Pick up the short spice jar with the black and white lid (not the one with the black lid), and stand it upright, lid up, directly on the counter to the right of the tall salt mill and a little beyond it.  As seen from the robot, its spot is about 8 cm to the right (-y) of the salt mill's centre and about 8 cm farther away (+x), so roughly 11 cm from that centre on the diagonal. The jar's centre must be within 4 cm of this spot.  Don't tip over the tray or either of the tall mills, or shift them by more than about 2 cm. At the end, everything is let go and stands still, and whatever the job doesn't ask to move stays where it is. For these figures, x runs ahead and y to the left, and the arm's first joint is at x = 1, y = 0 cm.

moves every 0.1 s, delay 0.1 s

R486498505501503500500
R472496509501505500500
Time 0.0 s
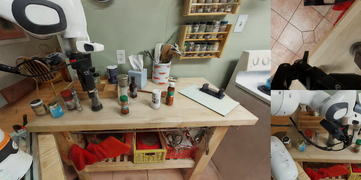C530 R448565349501599487440511579088e353460293

R470495510501506500500
R461495511501507500500
R455495511502509499500
R450497512502510499500
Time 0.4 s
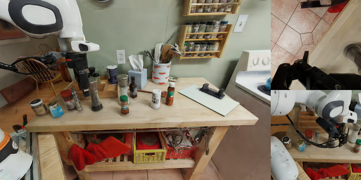C530 R439565353499599488444510582088e349461290

R447498512502510499500
R446499511503510499500
R446500511503511499500
R461499506502508499500
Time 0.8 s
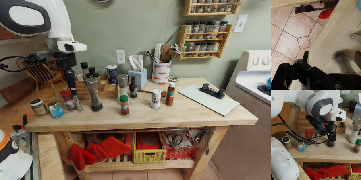C530 R425565357498599489451508587088e343465285

R461500506502508498500
R459501508502509499500
R453503510502510499500
R463502507502508499500
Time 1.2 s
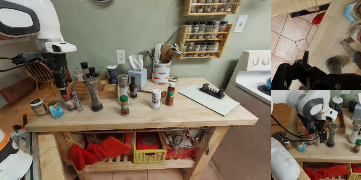C530 R414566360497600491457507590088e339469279

R462502507502508499500
R460503507502509499500
R454504510502511499500
R465503506502508499500
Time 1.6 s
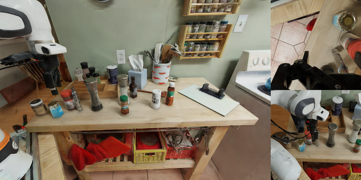C530 R403568363496600492463505593088e336472274

R464503506502508499500
R461504507502509499500
R455506510502511499500
R465504506501508499500
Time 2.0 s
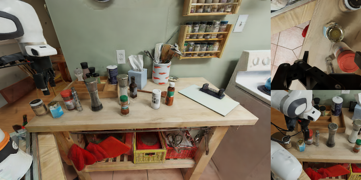C530 R394569366495600494469504595088e335475270

R465505506502508499500
R463507507502509499500e489519483
R456509510502510499500e490518483
R456510510502510499500
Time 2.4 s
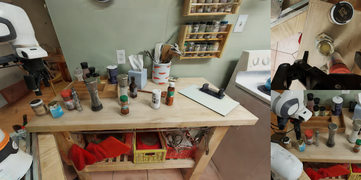C530 R382571369494600496475503597088e335478266

R461510509502510499500
R468509507502509499500
R475508507502508499500
R484505505502506498500
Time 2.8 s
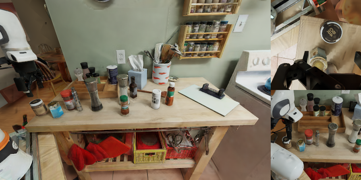C530 R369574371494600496483503599088e334480263

R488505505503505498500e492510494
R489505505503505499500e492510495
R490505506503505499500
R492505505503505498500
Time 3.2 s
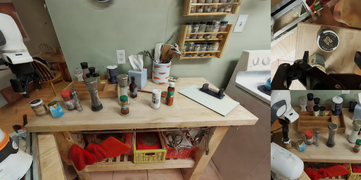C530 R366576372493600497486503599088e334481263

R493505505503504498500
R493505505503504498500
R492505505502504498500
R493504504502504499500e492509497
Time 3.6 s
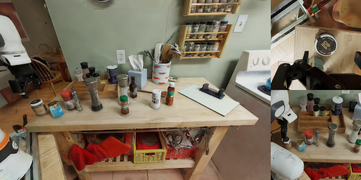C530 R363577373494600498488502599088e333481263

R495503503502503499500e492509497
R498501503502503499500
R501500503502503499500
R502499503502503499500
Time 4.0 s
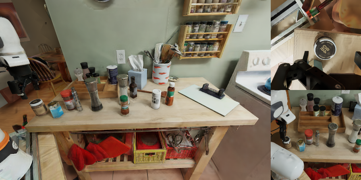C530 R362578373494600497488502599088e333482262

R502499502502503498500
R503499502502502498500
R503499501
R503499501
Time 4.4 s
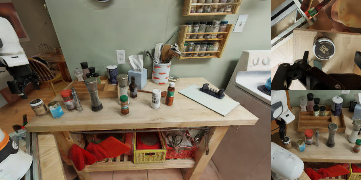C530 R362578373495600499490500600088e332483262

hold
hold
hold
hold
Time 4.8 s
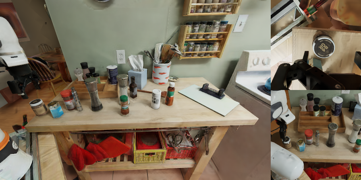C530 R362577373495600500491500600088e331484261

hold
R500513496
R501522492
R501523491
R500525492
R497524495499497501500
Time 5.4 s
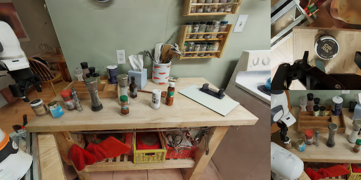C530 R364582372496600500493500600088e330484261

R495523497499497501500e504489510
R494518498499496502500e502491509
R495515499499496502500
R497513500499496502500
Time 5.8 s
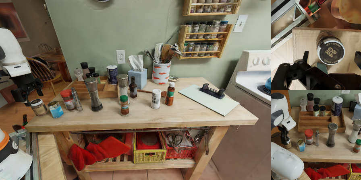C530 R363588371496600500494499600088e330483263

R498513500499496501500
R498513500499496502500
R497513500499497502500
R497513500499497502500e498492514
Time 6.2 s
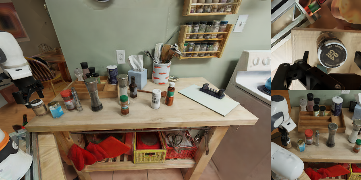C530 R364591371496600501494499600088e330483264

R497511500499497502500e496495513
R498508500499496501500
R498505501499496501460
R498503501499496501460
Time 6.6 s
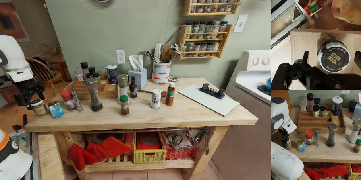C530 R364593371496600500494499600085e329482266

R497502501499497501460
R497502501499497502460
R497501501499497502460
R497501501499498502460
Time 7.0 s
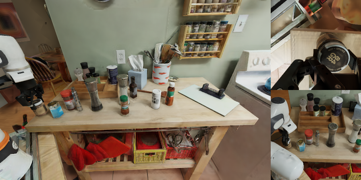C530 R364593371496600500492499600057e329482266

R497501501499499501460
R497501500499500501460
R497501500
R498501499
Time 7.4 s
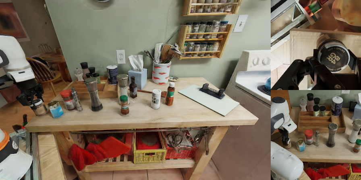C530 R363593371495600500491500600057e329481267

R499501498
R500501498
R500501498
R500501498
R500501498
R500501498
R500501498
R500501498
R500501498
R500501498
R500501498
R500501498
R500501498
R500501498
R500501498
R500490498
R500480498
R500464498
